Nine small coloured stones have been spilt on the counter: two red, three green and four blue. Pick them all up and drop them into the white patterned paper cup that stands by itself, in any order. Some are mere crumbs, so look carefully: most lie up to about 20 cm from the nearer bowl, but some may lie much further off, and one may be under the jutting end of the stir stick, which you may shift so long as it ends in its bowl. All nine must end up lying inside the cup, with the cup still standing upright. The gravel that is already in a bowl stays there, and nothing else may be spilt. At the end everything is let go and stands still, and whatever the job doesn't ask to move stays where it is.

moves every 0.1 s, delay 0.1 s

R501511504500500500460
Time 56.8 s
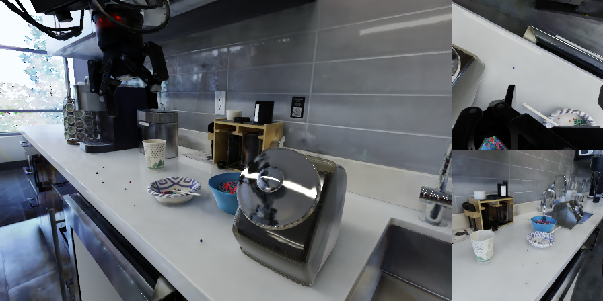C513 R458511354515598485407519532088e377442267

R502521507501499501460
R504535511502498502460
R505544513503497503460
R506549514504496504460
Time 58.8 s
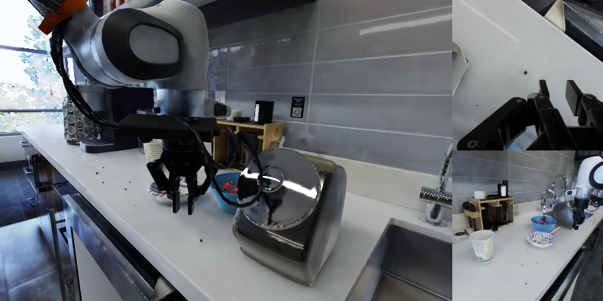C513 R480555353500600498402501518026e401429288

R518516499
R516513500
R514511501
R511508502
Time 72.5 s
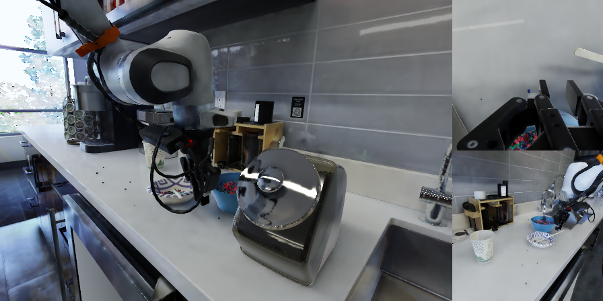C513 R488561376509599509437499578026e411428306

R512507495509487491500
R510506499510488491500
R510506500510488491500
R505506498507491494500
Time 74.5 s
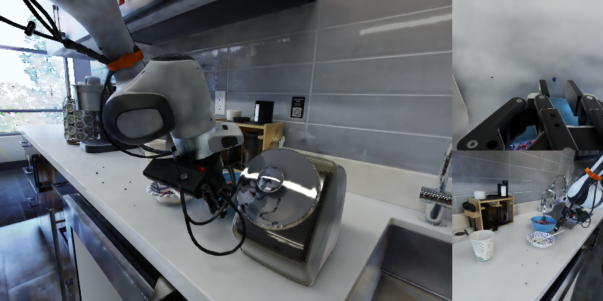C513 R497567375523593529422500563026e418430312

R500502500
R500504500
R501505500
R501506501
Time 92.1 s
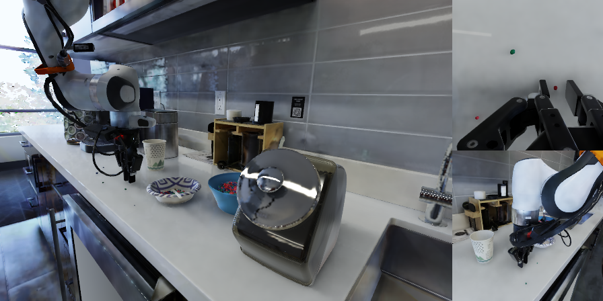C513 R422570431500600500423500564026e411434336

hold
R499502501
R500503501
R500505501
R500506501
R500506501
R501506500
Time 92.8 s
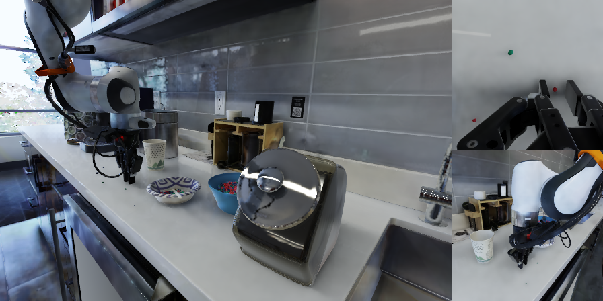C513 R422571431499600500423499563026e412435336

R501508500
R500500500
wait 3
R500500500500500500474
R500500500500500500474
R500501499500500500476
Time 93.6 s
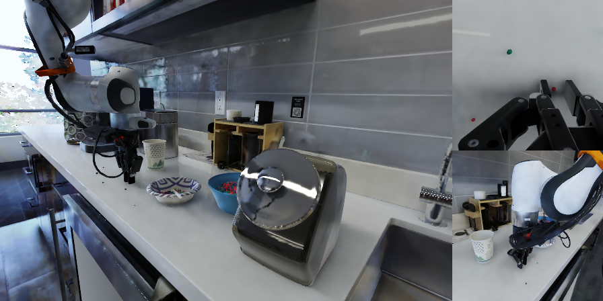C513 R422571431499600500423499563018e412435337

R500501499500500500486
hold
hold
hold
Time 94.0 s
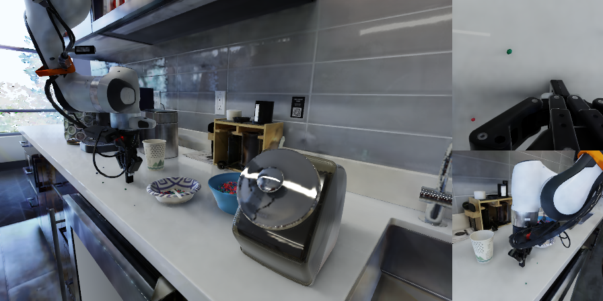C513 R422571431499600500423499563002e411435336

hold
R501488500
R501474501
R503453510
R504434517
R507426530
R507426539
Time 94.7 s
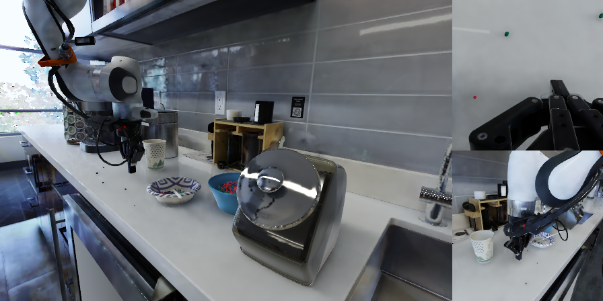C513 R423560436500600502423499564002e410434334

R508435549
R509443555497500501497
R510462555497500501497
R511480551496500501497
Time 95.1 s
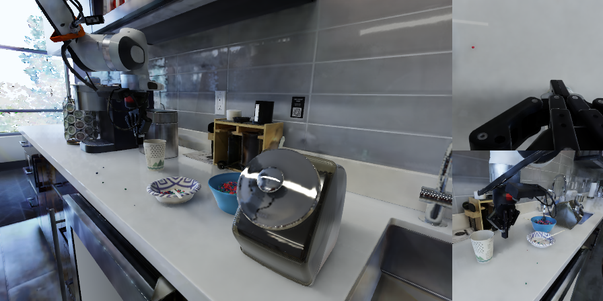C513 R426542448500600503423498564002e410433334

R512493543496500500497
R511499534496500500497
R510502527497501499497
R509502521497501499497
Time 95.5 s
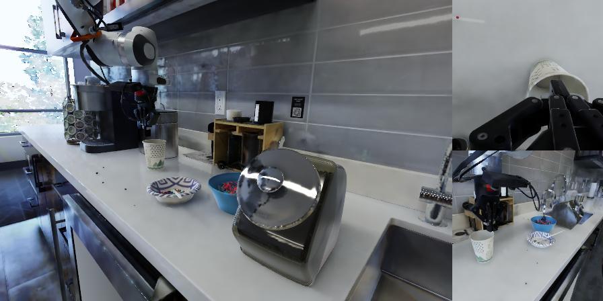C513 R429537462498600502422497563002e415439345

R508502516497501498497
R507501513497502498497
R507501510497502498497
R506500508497502498497
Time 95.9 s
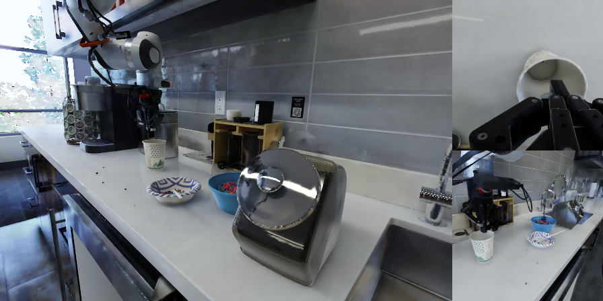C513 R430539467498600502422497562002e417443350

R506501505498502498497
R505503503498502498497
R505503501498502498497
R505501500498502498497
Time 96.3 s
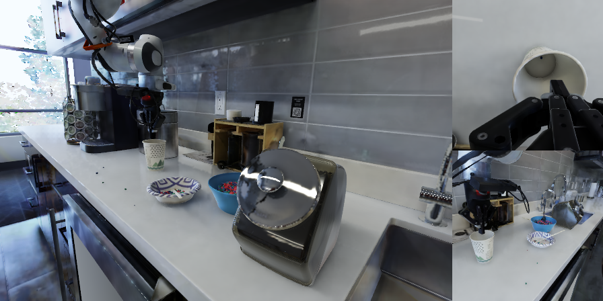C513 R431541469498600501422497562002e418444352

R505499500498502498497
R504497500499502498497
R504496500499502498497
R504496500499502498497
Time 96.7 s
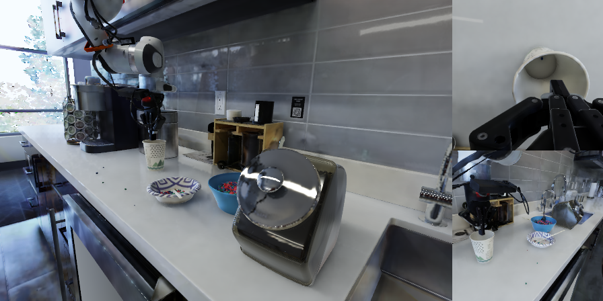C513 R431542469497600501422498562002e418445353

R504496500499502498497
R503497500499502498497
R502498499
R501499498
hold
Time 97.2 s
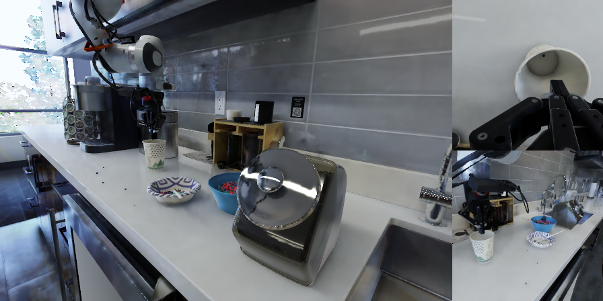C513 R432541469499600500423499563002e418445353

hold
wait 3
R500510500
R500521500
R500523500
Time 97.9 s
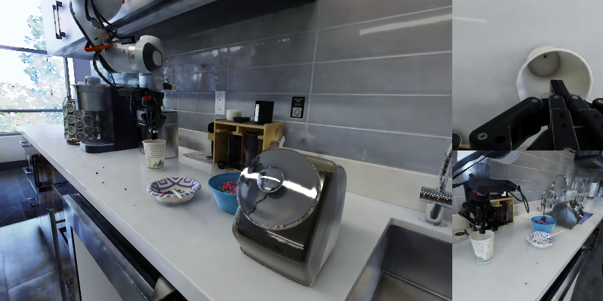C513 R432541469499600500423500564002e418445353

R500521501
R499514502502500500514
R499507502502500499511
R499503502502500499523
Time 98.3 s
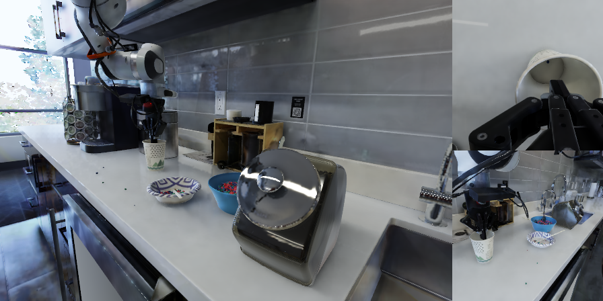C513 R432547468499600497423501563007e419447355

R500500502503500499514
R500487500503496500512
R502473498503492500500
R503465491502484500500
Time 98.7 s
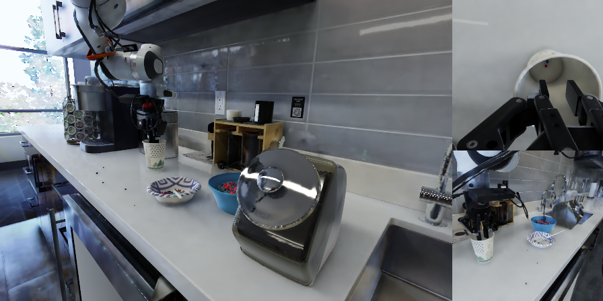C513 R432547469499600498422501563026e419447355

R505461483501477500500
R507470471500473501500
R508481462500472501500
R507495455499471502500
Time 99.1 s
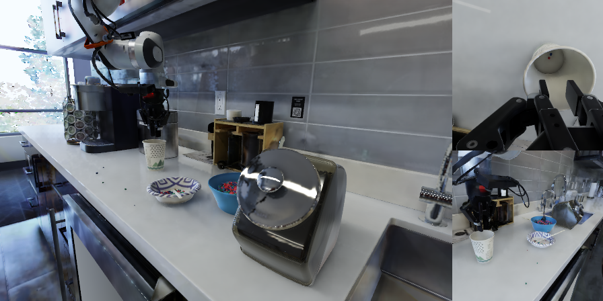C513 R434537467502600500411502546026e418443351

R506504450499471502500
R504509451500470503500
R504512454502470503500
R504514456502470503500
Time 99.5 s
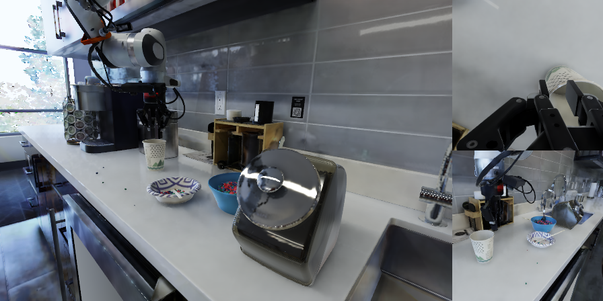C513 R438538457502600497403502523026e417440345

R504516457502471502500
R504517458503471502500
R504518460503471502500
R504519461503471502500
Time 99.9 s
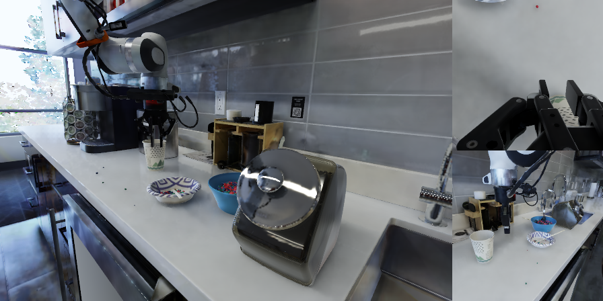C513 R441544446501600497400501491026e416436338

R504519462503471502500
R504520463503471502500
R504520464503471502500
R503522467503472502500
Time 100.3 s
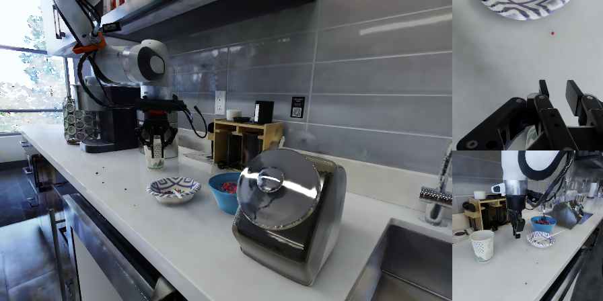C513 R444551436501600496407500464026e415434334

R503523469503472502500
R501516478503480501500
R500516483504486501500
R500515487504490501500
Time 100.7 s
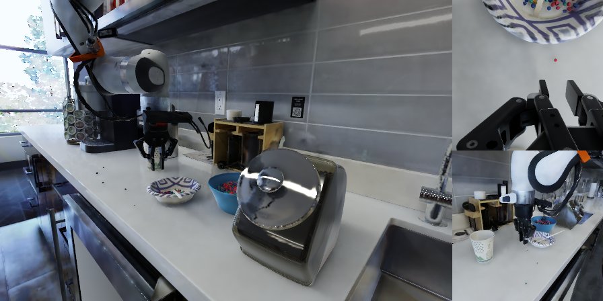C513 R445558429500600496417498444026e415434333

R500515489503492501500
R501515490503494501500
R502514492503495500500
R502513494503495500500
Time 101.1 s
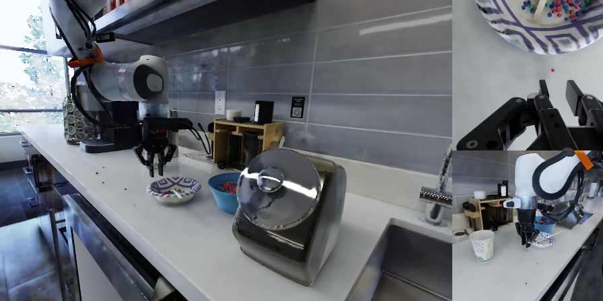C513 R445563426500600497421498438026e415434333

R502512495503495500500
R503511496502495500500
R503508496502496500500
R503508497502497500500
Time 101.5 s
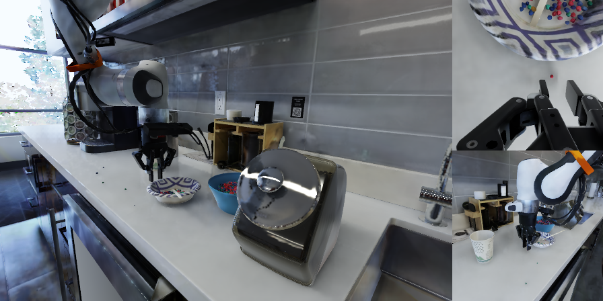C513 R445567425500600497423498436026e416434334

R503509498502497500500
R503507498502497500500
R503505499503497500500
R503503499503497499500
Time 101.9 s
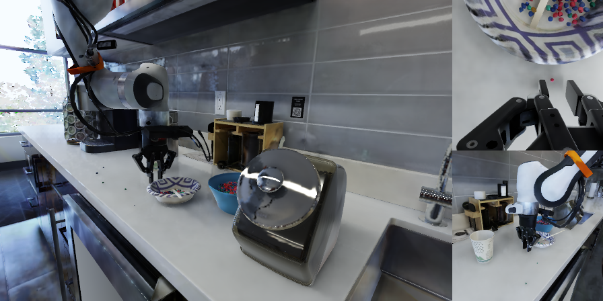C513 R445568425499600497423498436026e417435335

R503502498503497499500
R503502498502498499500
R502501498
R502501498
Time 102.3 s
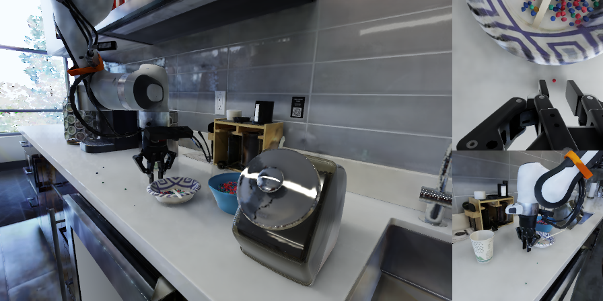C513 R445569425500600498423499436026e417435335

R501500498
R500499498
R499498499
R499497499
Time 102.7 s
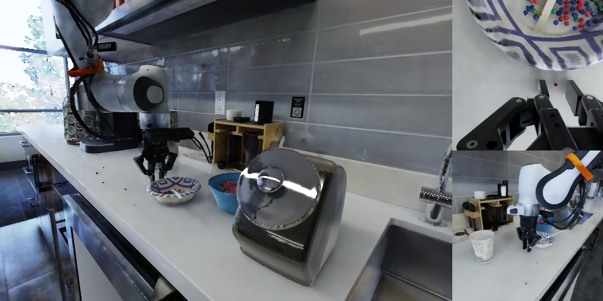C513 R446570425500600499424500435026e417435335

R499497499
R499497499
R499498499
hold
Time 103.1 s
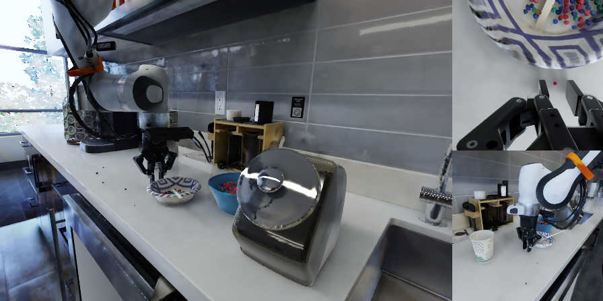C513 R446569425500600500424500435026e417435334

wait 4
R500502500
R501504501
R501506501
R501507501
R501509502
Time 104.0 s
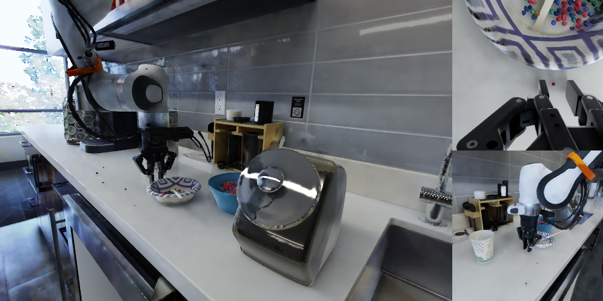C513 R446569424501600499424500434026e417434334

R501510503
R501511504
R501512505
R501512505
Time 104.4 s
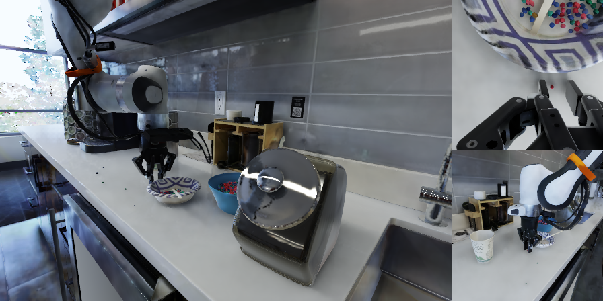C513 R445570424501600499425500434026e417435334

R501513505
R501513505
R501515505
R501517504
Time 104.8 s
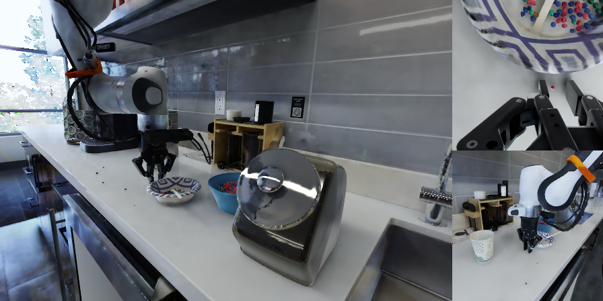C513 R445571424501600499425500434026e417435334

R501518504
R500500500500500500500
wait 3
R500500500500500500473
R500500500500500500473
R500501500500500500475
R499499499500500500485
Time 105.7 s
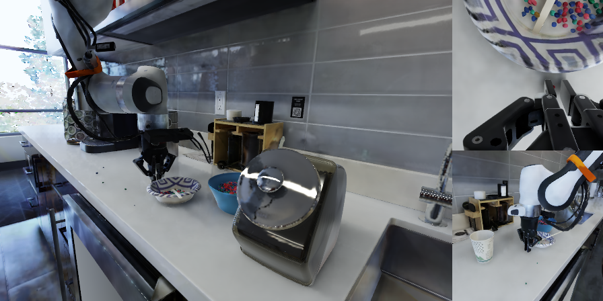C513 R446570424501600499425501434009e417435334

R499500499500500500495
hold
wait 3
R499486502
R498473504
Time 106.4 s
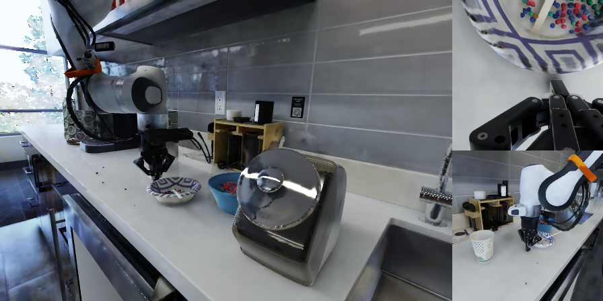C513 R446570424501600499425501433002e417434334

R494457513
R490445521
R484440537
R480442550499500503498
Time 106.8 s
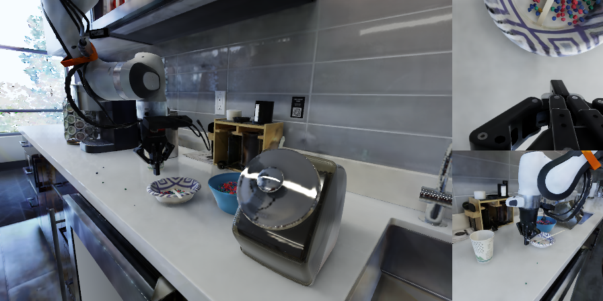C513 R446562426503600500425503433002e414433331

R476447560499501504498
R475453566498502504498
R477467564498502505498
R480481561497503505498
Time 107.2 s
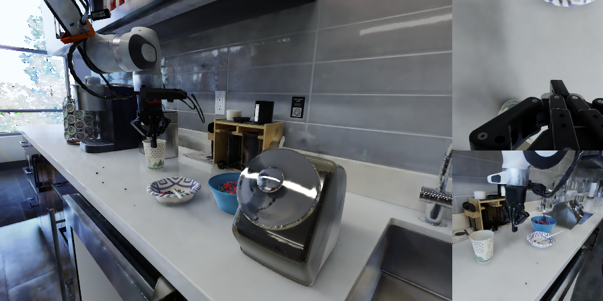C513 R440542439504600502427504432002e411432330

R485491557497503504498
R491498547497503503498
R493503542497502502498
R494506537497502502498
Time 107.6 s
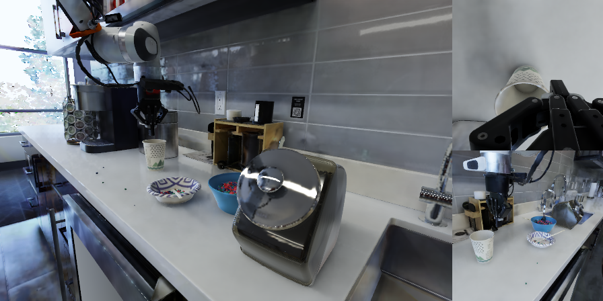C513 R434535455501600502427502432002e415436339

R494507534497502501498
R495507531497502501498
R496507525497502501498
R498510520497503501498
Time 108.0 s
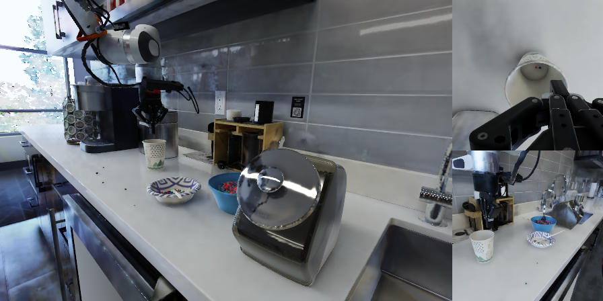C513 R432535463501600502427502432002e417440346

R499512516497503501498
R500514514498503501498
R499515513498502501498
R499515513498502500498
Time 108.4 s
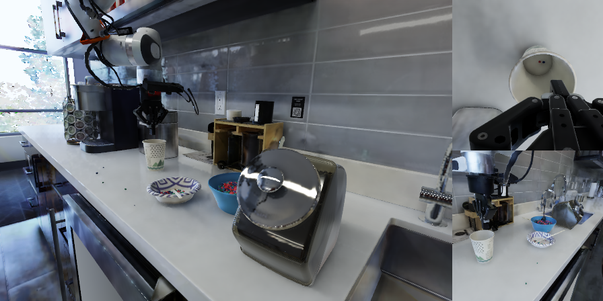C513 R431536466500600501426501432002e418442349

R499514513
R500512512
R500510511
R501508510
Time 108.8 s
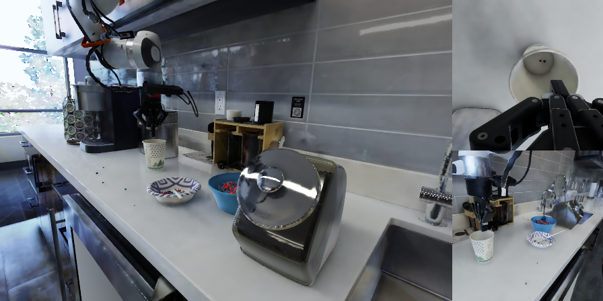C513 R431538467500600500427501432002e419443350

R502507509
R502507509
R501508508
R501507507
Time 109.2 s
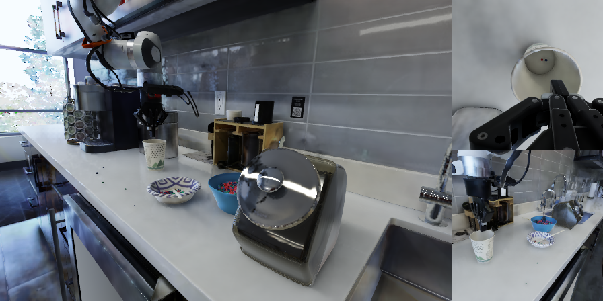C513 R431538468500600501426501433002e419444351

R501506504
R502502502
hold
R501498499
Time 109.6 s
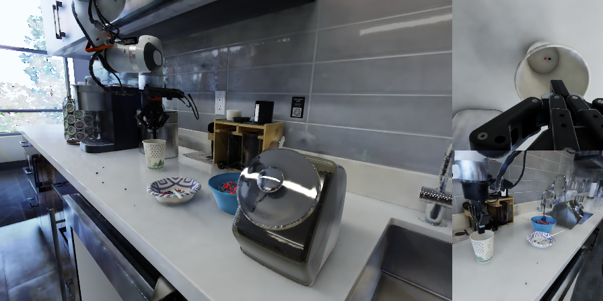C513 R431541469500600500425500434002e420446353

R500498498
R499499498
R499499497
R500499497
R500499497
R500499497
R500499498
R500499498
R500499498
R500499498
R500500498
R500500497
R500500497
R500500498
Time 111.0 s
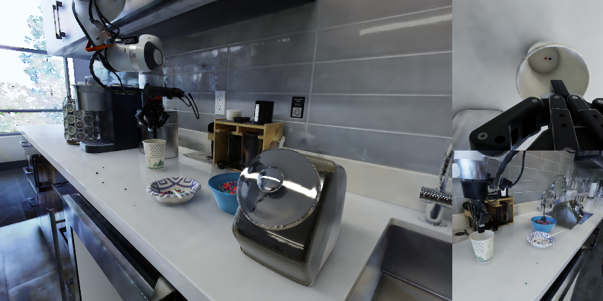C513 R431540469500600499425500434002e420446353

hold
hold
hold
hold
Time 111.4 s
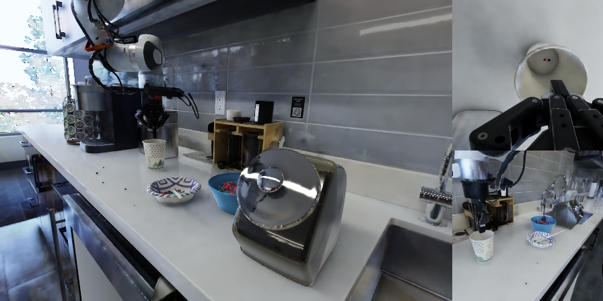C513 R431540469501600499425500434002e419446353

hold
R500512501
R500524501
R500525502
R500523504
R500516507502500500514
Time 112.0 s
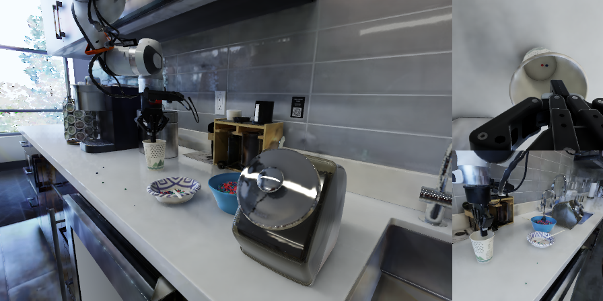C513 R431544467500600498425499434002e420446353

R500511509502500500511
R500507509502500500523
R500505510502500500514
R498491510502500500512
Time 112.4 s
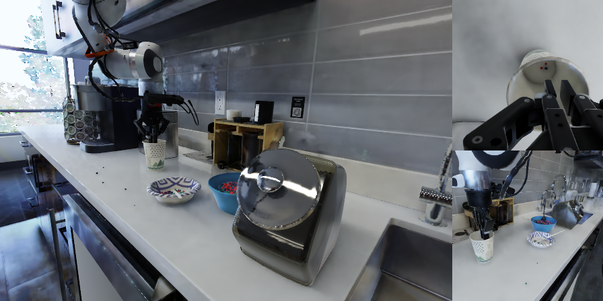C513 R431546466500600498425499434018e420446353

R497477510
R490469508
R482464505
R472471501
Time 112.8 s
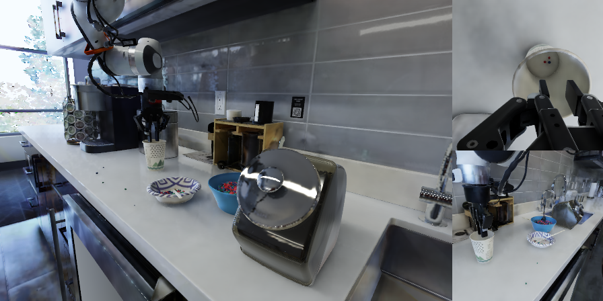C513 R431542469501600500425501433026e419445353

R464481499
R457495498
R453504497
R451511496
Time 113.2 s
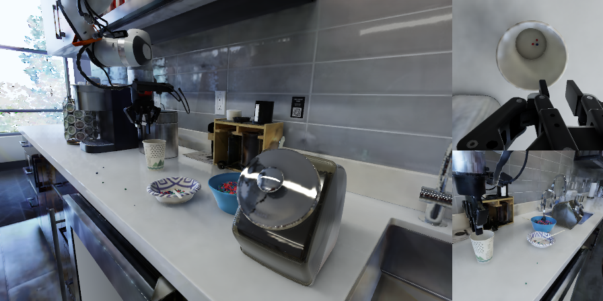C513 R423536469502600501426502433026e416444352

R462510496
R463513498
R464517499
R460521501
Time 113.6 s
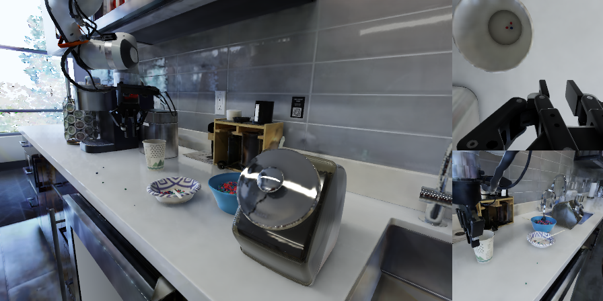C513 R409540468501600499426500433026e413444352

R466519502
R466522503
R466525504
R463529504
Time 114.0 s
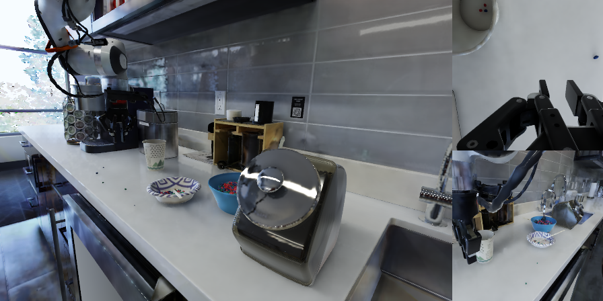C513 R398545467500600499425499433026e410444354

R469525505
R471529505
R474530505
R476531505
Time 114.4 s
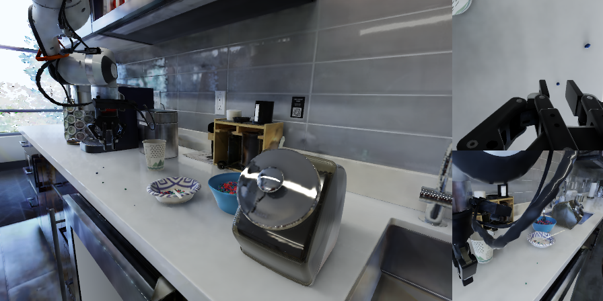C513 R389553466501600499425499433026e408446356

R479527505
R485525506
R490522507
R493520507
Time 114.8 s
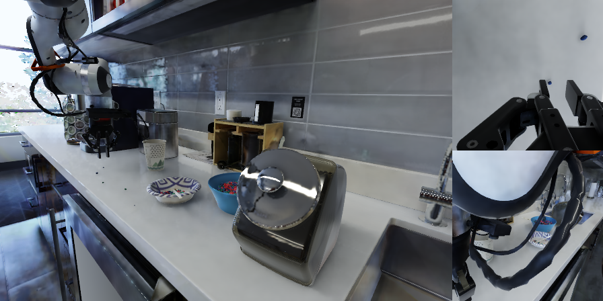C513 R383560466500600498425499433026e408448359

R495518506
R495515506
R496514506
R496512506
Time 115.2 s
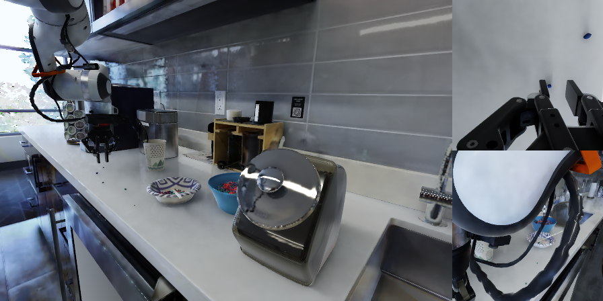C513 R382565466500600498425499433026e408450361

R497512506
R497512506
R498510506
R498508506
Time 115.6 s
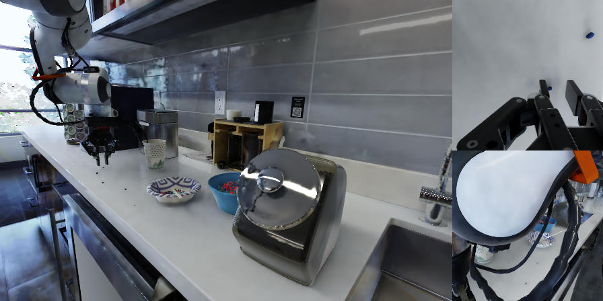C513 R382567466500600498425499433026e408451362

R498505506
R498504505
R498503505
R499502504
